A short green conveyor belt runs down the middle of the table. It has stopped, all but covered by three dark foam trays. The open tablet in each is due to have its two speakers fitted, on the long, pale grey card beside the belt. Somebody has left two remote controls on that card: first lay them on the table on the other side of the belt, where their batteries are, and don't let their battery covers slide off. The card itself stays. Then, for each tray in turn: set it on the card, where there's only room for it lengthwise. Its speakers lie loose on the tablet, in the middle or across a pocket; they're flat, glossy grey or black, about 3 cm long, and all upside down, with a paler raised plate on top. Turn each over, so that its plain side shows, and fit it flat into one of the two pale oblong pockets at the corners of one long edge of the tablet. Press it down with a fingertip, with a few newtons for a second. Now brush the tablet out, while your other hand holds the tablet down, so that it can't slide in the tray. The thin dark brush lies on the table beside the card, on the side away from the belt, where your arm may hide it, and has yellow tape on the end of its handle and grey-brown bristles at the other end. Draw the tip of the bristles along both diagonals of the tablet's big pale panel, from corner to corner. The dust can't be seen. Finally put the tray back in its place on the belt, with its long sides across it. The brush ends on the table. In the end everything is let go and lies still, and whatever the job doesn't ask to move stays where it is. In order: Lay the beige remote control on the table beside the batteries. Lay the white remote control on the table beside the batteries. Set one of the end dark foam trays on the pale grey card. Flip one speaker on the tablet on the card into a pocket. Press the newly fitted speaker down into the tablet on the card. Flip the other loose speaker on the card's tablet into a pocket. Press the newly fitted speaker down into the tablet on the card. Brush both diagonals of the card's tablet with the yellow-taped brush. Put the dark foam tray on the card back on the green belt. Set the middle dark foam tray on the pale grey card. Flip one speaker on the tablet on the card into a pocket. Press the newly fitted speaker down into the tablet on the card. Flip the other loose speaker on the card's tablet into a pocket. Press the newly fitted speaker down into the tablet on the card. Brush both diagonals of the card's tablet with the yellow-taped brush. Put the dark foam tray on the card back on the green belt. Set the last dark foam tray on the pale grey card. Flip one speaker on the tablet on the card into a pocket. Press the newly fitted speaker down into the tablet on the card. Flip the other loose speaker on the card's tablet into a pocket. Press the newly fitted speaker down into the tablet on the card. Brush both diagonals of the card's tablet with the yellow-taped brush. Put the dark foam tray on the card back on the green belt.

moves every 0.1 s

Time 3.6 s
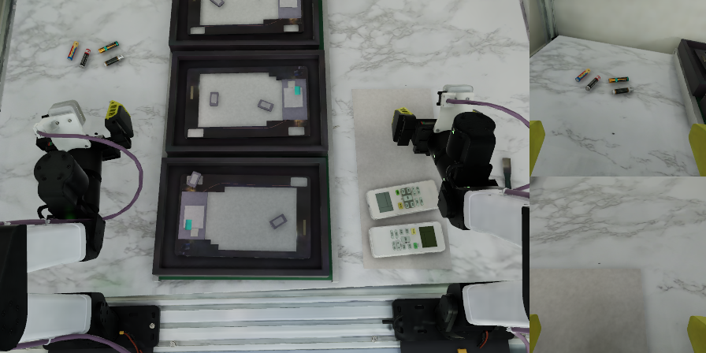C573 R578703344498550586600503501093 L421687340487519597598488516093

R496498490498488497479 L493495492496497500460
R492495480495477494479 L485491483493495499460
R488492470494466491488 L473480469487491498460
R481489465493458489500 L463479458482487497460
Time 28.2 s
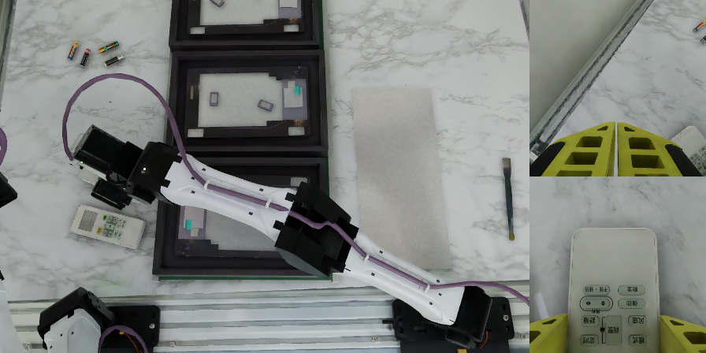C573 R427710313445580523539501592054 L391665302459566563584500554000

R496494503
hold
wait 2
R501504499
R501507499
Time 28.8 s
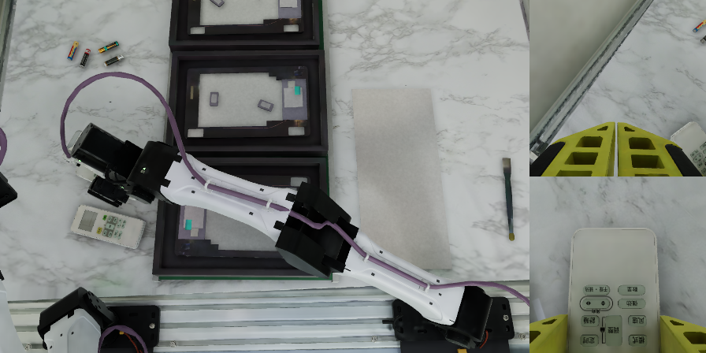C573 R426709314444579524539500592054 L391665302459566563584500554000

R501510499
R502513499
R503514498
R504513498
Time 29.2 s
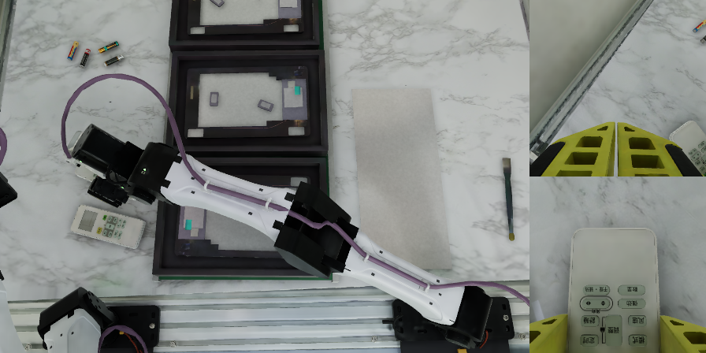C573 R426710314443579524539500592054 L391665302459566563584500554000

R503509498499499498519
R503508498499499499519
R504509498499499498514
R504509497
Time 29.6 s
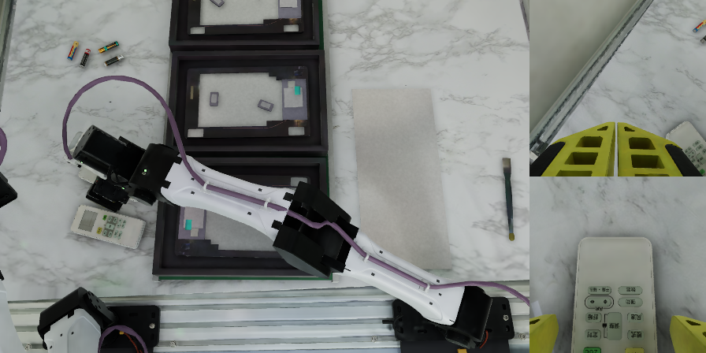C573 R425711314443578524539500592071 L391665302459566563584500554000

R504505497
R503503498
R503503498
R503502498
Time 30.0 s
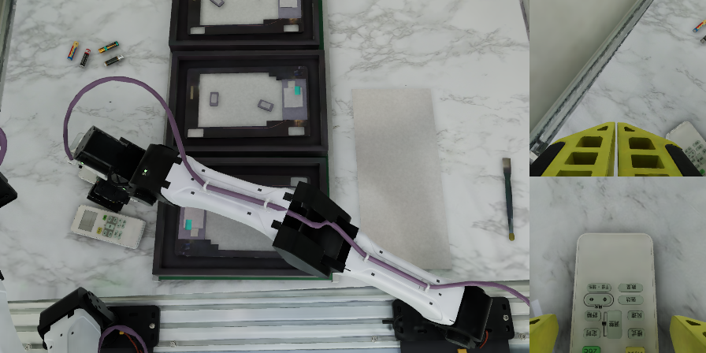C573 R426711314443579524539500592071 L391665302459566563584500554000

R503491498
R502479499
R502464499
R501456499
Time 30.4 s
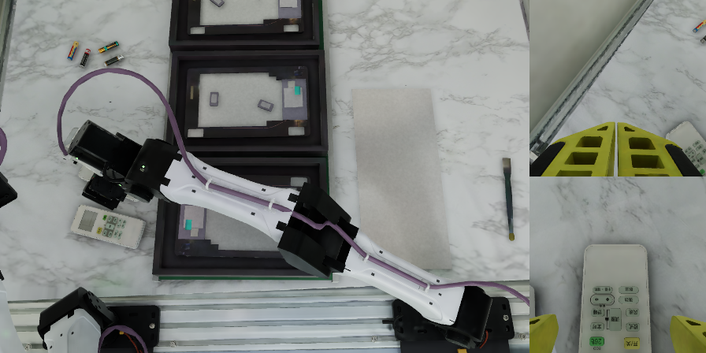C573 R425702314442577525539500592071 L391665302459566563584500554000

R515462494
R529473487497500494500
R547479480496500492500
R548451480
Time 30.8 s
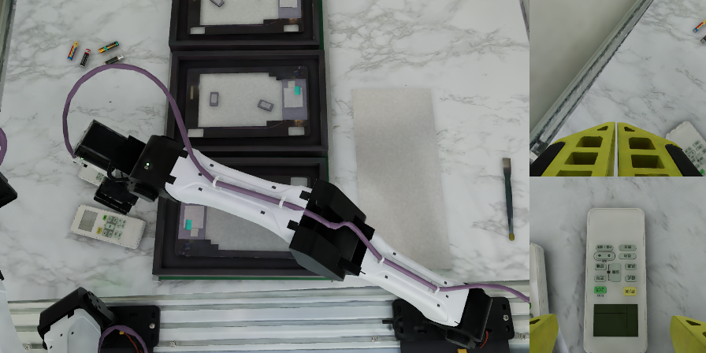C573 R437703309452585520539500592071 L391665302459566563584500554000

R550431480502502507473
R548425483504505512473
R556441486501515510485
R564461489497525505500
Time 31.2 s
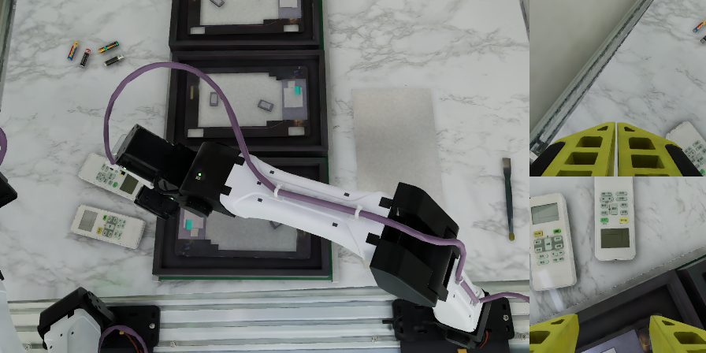C573 R458687301451585522544502590045 L391665302459566563584500554000

R571477493494534501500
R576485496493540498500
R582488495491544495500
R587489495490546493500
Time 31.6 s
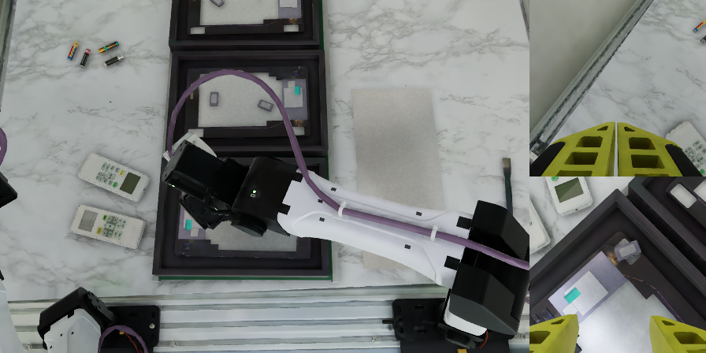C573 R479684297463588529572507569045 L391665302459566563584500554000

R592491494489547492500
R597495493489547490500
R601497493488547489500
R603498492488547488500
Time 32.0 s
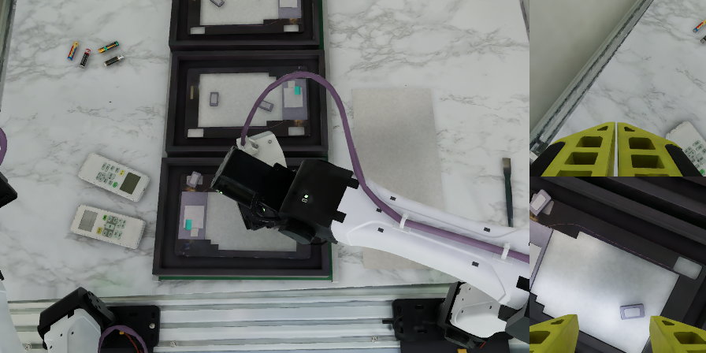C573 R504683294481594530594509533045 L391665302459566563584500554000

R587508491490540489500
R572518491492532490500
R548523493495521491500
R531522496497514493500
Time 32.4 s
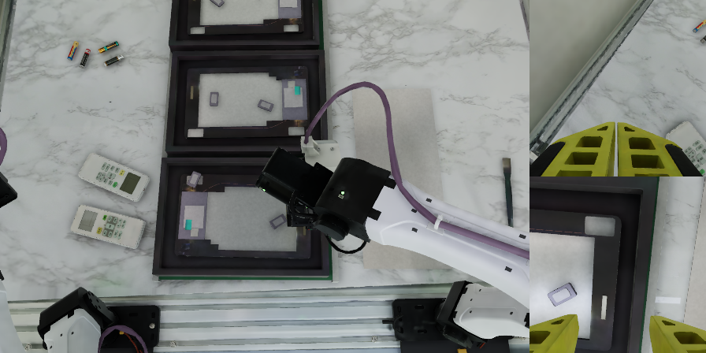C573 R522689292496597524600503505045 L391665302459566563584500554000

R518510500500508496500
R512502502501506498500
R508497505502505499500
R508496505502504499500
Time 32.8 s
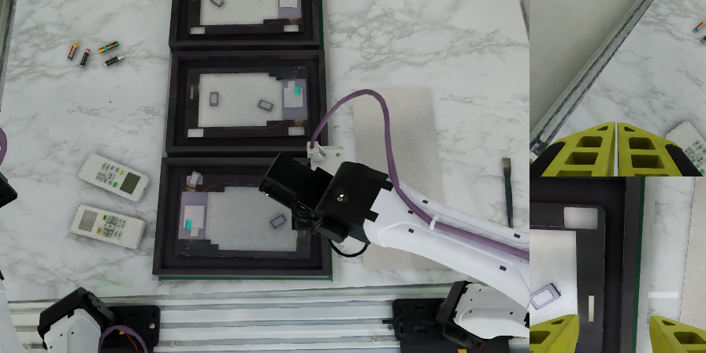C573 R524692291499597523600501502045 L391665302459566563584500554000

R509496504502504498500
R509496504502503498500
R508496503502503498500
R507496502
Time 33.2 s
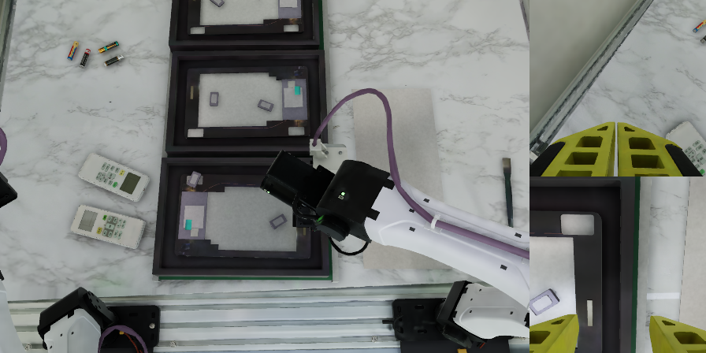C573 R525692292499597524600501499045 L391665302459566563584500554000

R505496501
R504498500
R504499499
R503500498
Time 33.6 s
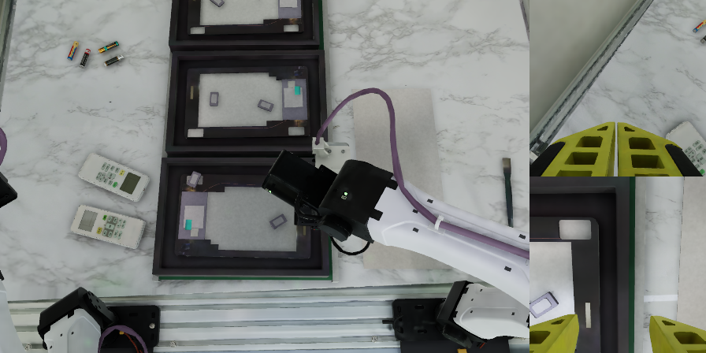C573 R525691293500597525600501498045 L391665302459566563584500554000

R502500498
hold
hold
hold
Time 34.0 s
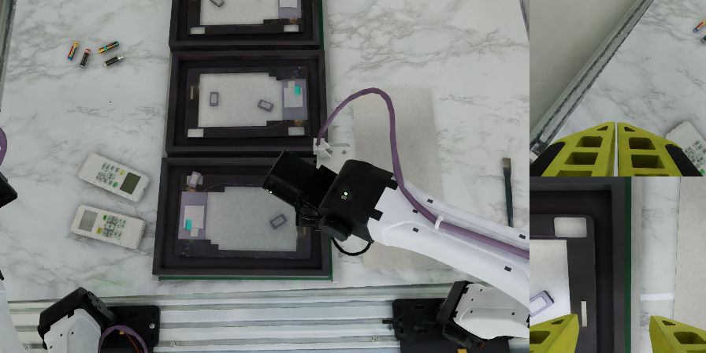C573 R526691292501597525600500498045 L391665302459566563584500554000

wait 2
R500508500
R500517500500499501500
R501524500
R498524502
R493516505502498503500
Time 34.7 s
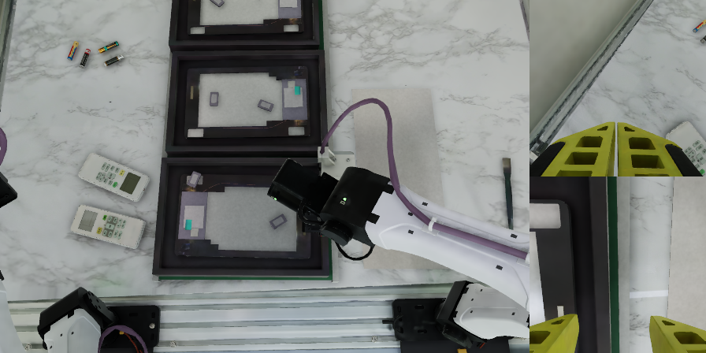C573 R529697291504597523600496498045 L391665302459566563584500554000

R490513506502498504500
R491514505502498504500
R493515503501498502500
R495515503501498502485
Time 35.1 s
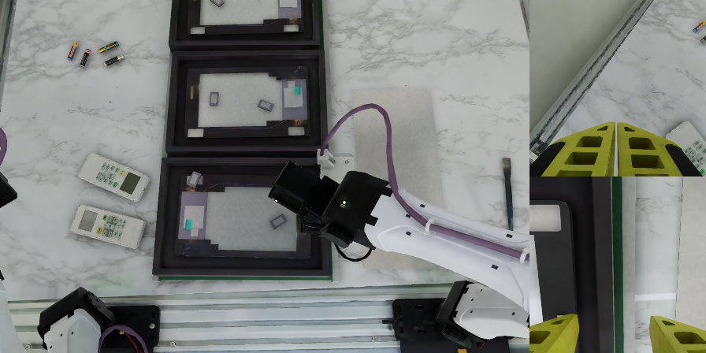C573 R529700291502597524600499498042 L391665302459566563584500554000

R494514503501498502485
R496516502500498501492
R496515501
R496513501
